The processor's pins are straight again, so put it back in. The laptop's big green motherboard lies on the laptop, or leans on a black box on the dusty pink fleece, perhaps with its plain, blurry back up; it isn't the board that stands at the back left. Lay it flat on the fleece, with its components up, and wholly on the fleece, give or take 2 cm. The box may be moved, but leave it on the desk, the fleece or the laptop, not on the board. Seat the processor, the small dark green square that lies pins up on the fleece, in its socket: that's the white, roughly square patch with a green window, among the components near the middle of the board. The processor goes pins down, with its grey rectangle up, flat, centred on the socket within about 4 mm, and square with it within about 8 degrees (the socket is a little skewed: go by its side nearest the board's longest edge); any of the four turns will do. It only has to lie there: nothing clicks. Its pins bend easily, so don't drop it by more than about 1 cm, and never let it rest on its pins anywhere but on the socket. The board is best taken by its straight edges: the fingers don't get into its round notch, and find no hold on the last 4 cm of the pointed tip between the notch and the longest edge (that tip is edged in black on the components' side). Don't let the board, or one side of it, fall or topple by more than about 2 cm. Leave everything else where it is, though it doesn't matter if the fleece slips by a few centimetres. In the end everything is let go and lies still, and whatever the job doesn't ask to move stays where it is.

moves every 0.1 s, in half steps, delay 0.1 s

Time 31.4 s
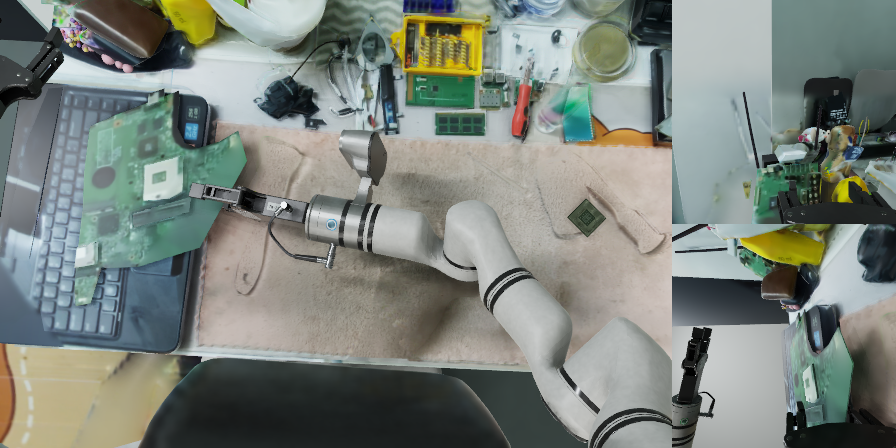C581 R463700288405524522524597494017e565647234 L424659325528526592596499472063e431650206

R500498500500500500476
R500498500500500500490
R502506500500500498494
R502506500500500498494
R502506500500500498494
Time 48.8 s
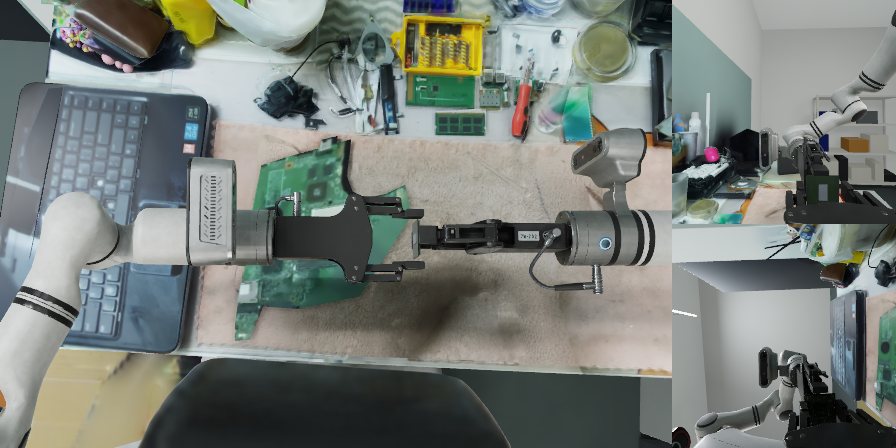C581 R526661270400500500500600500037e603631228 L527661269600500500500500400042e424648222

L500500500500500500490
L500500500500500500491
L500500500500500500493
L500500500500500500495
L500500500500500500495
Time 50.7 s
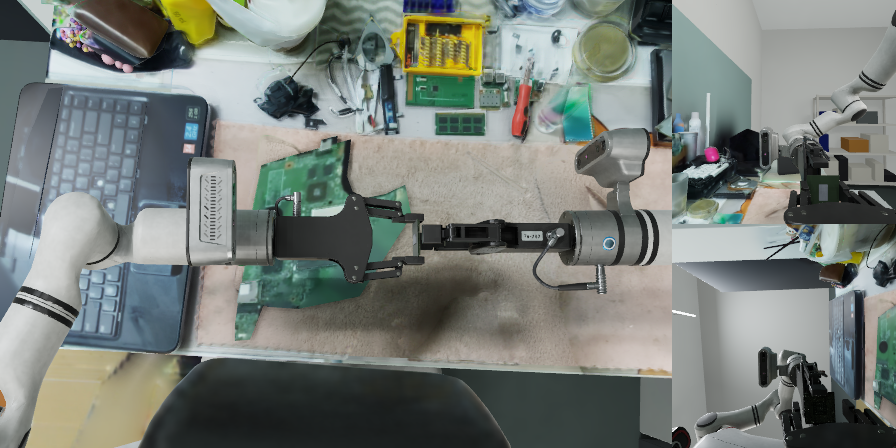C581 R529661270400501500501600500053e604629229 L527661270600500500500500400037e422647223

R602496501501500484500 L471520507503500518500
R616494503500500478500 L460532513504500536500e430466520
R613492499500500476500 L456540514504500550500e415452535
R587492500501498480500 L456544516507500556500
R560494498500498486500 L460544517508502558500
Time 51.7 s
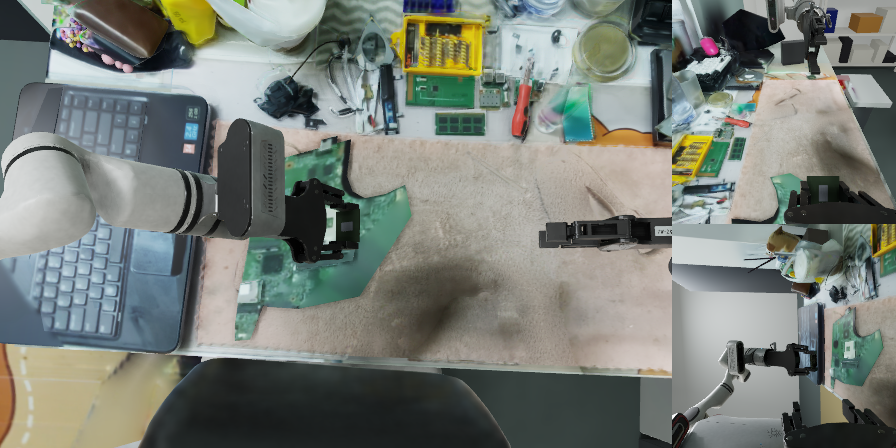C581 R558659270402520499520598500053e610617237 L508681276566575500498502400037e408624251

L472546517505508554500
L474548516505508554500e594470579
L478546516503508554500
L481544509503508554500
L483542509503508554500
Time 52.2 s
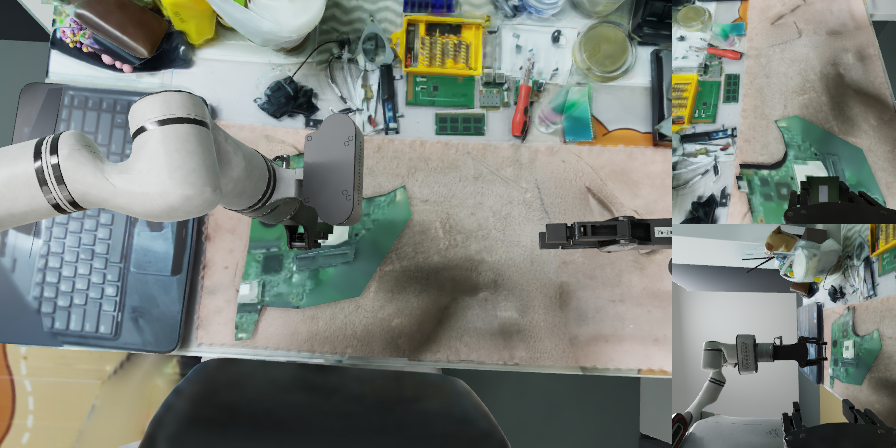C581 R559659270402521499521598500053e610617237 L500695280517598500492501400037e431615270

L491532506501506542500
L496520503501504528500
L500510498500502514500
L501502496
hold
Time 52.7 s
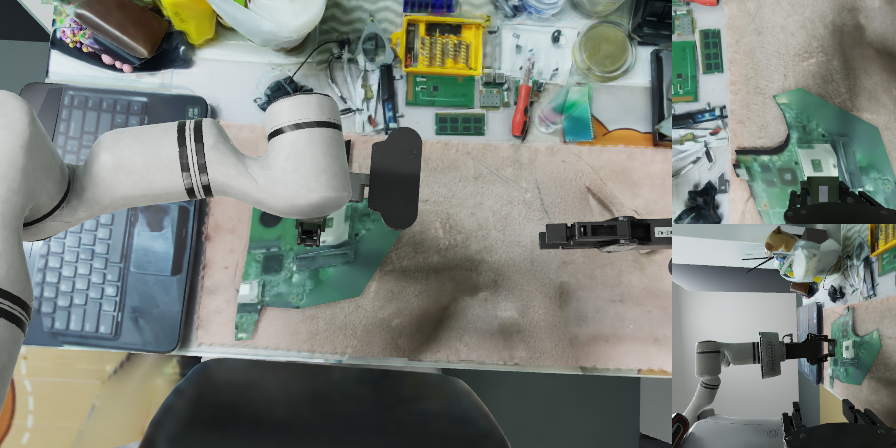C581 R559659270402521499521598500053e610617237 L499699281500600500490500400037e447612273

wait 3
L504504499
L510508498
L512508498
L512508498
L510510498
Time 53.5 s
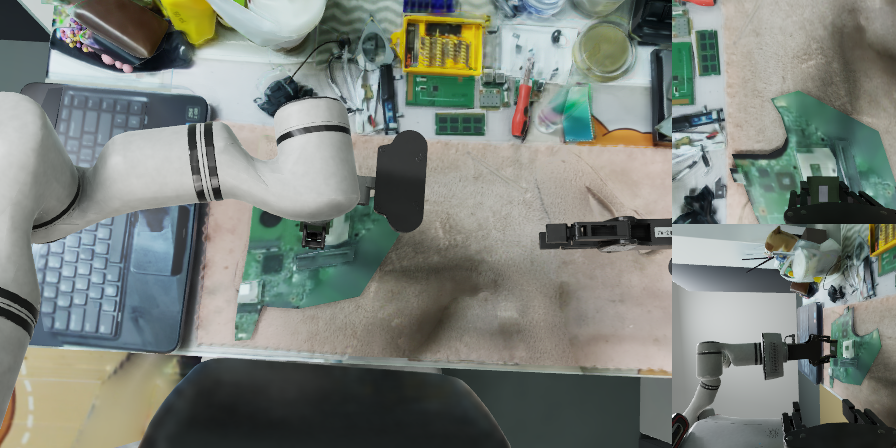C581 R559659270402521499521598500053e610617237 L501701280500600500490500400037e449613273

L510508498
L510508500
L512510500
L510510498
L508510499
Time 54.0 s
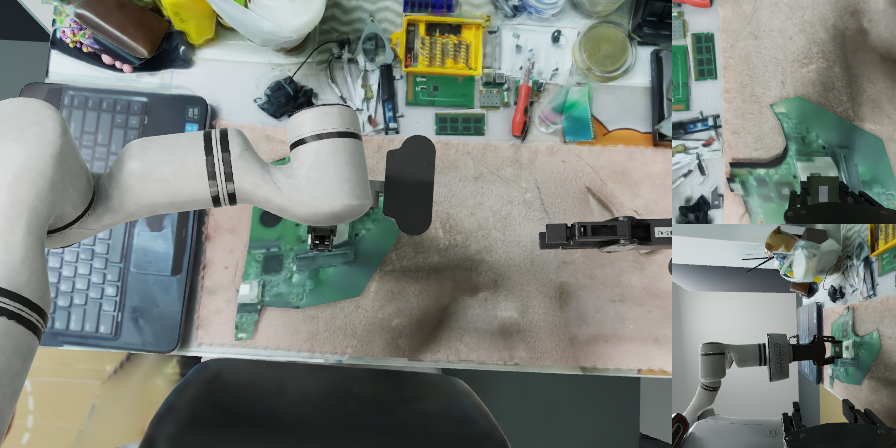C581 R559659270402521499521598500053e610617237 L503703280500600500490500400037e451614272

L508512501
L508510501
L506512499
L504514501
L504512499
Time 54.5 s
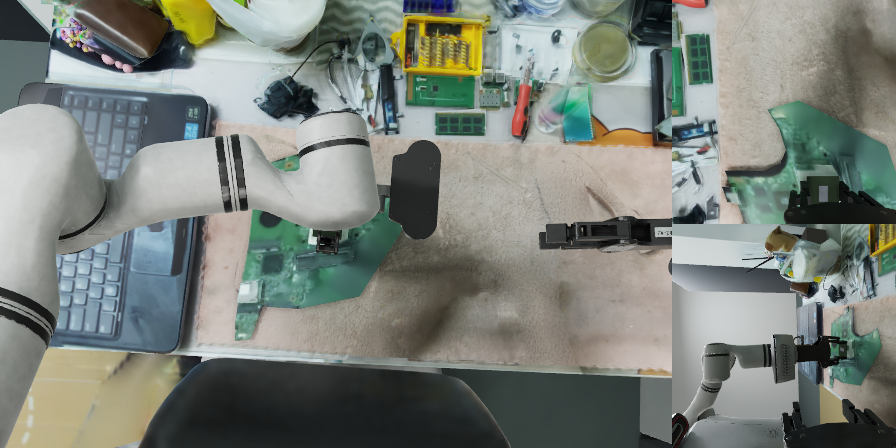C581 R559659270402521499521598500053e610617237 L504706280500600500490500401037e453615272

L502510500e501492504
L500508500e499490504
L501504504
L500504502
L502506500
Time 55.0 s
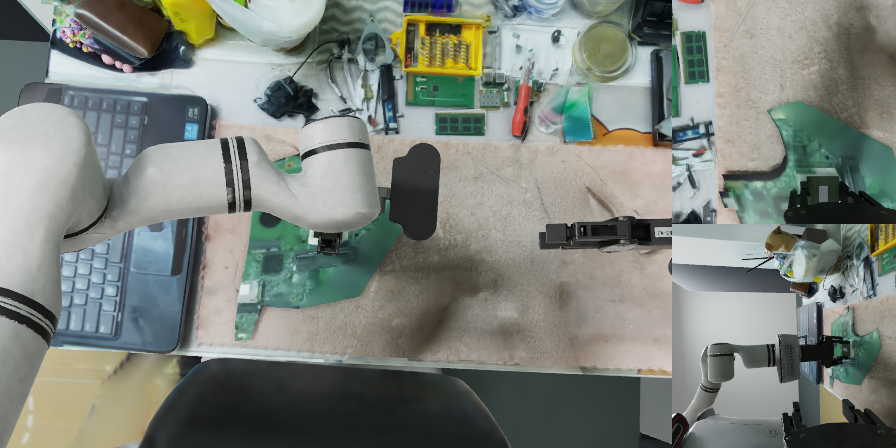C581 R559659270402521499521598500053e610617237 L504708280500600500490500400037e454615272

L502508500
L500508500
L500500500
hold
L500498500
hold
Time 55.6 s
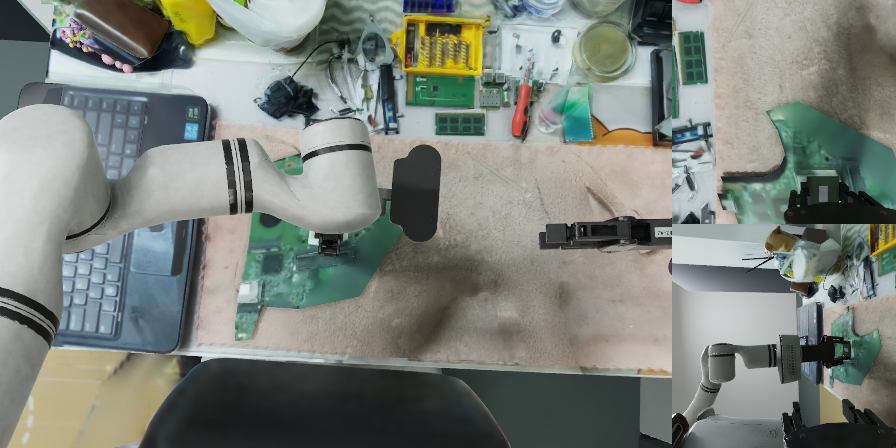C581 R559659270402521499521598500053e610617237 L505708279500600500490500401037e454615272

hold
hold
hold
L500500500500500500514
L500500500500500500511
L500500500500500500506
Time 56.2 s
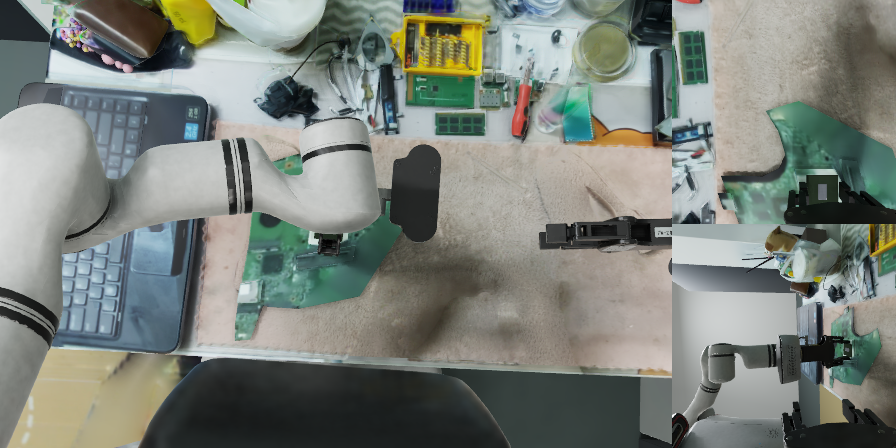C581 R559659270402521499521598500053e610617237 L505708279500600500490500401047e454615272

hold
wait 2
L500496500
L500490500
L500476500
L500462500
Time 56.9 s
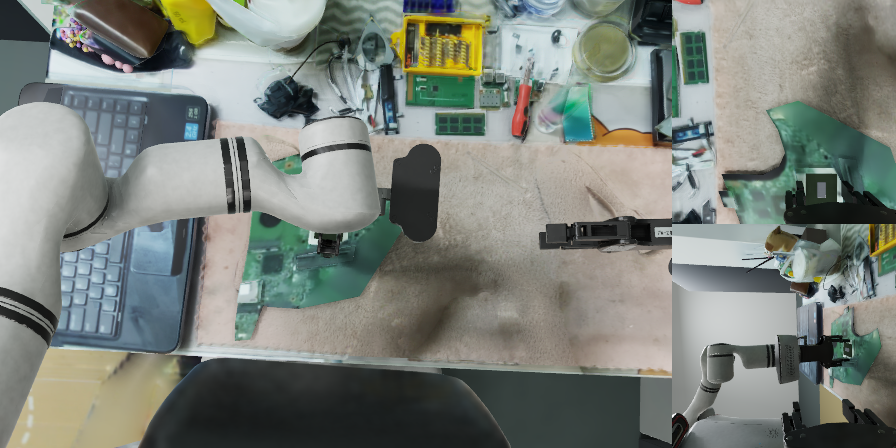C581 R559659270402521499521598500053e610617237 L504706279499600500490500400047e452613273

L488448504
L477440506
L459440509
L448444507
L464470506
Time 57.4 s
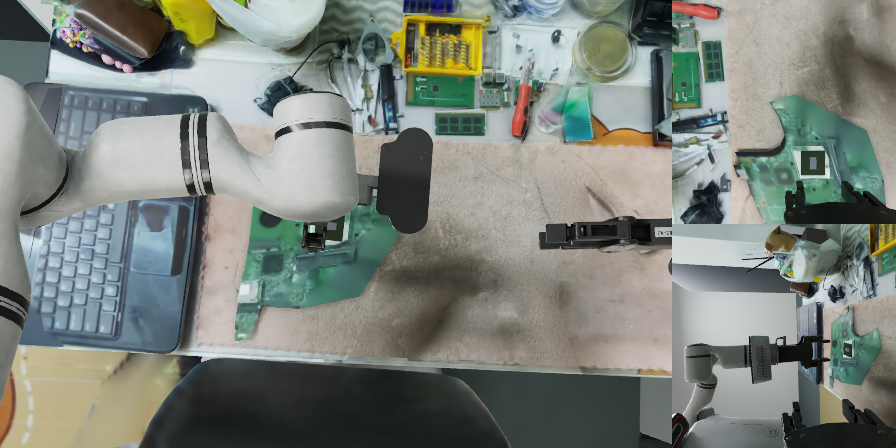C581 R559659270402521499521598500053e610617237 L497691280500600500489500401047e447608275

L488492502
hold
hold
hold
hold
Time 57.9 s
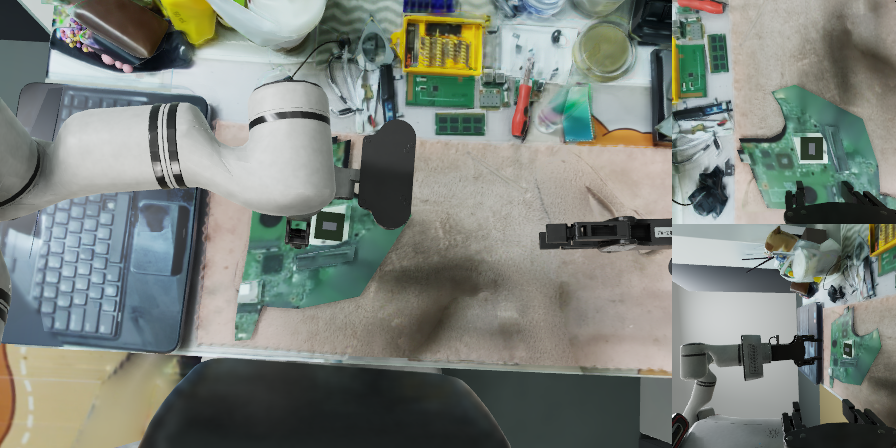C581 R559659270402521499521598500053e610617237 L496690280500600500490500401047e444606276

hold
hold
hold
hold
hold
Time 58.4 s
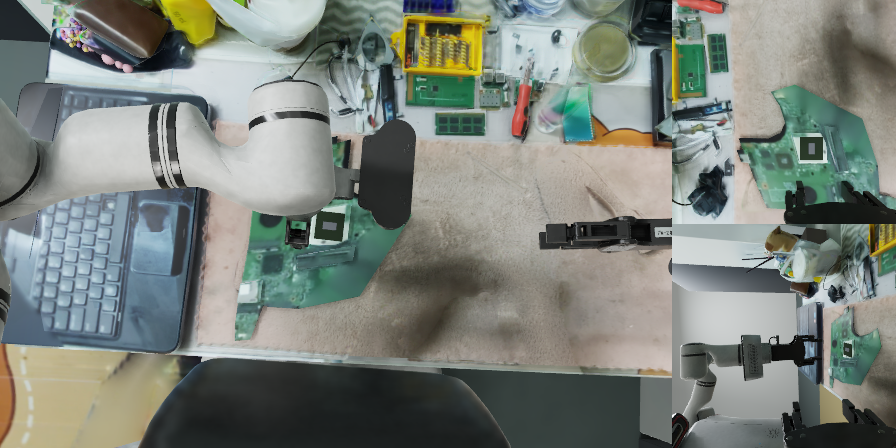C581 R559659270402521499521598500053e610617237 L496690280500600500490500401047e444606276

hold
hold
hold
hold
hold
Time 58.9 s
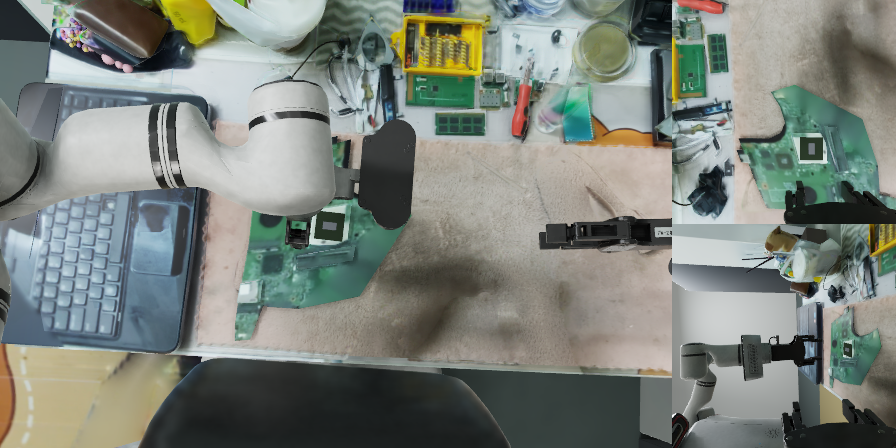C581 R559659270402521499521598500053e610617237 L496690280500600500490500401047e444606276

done
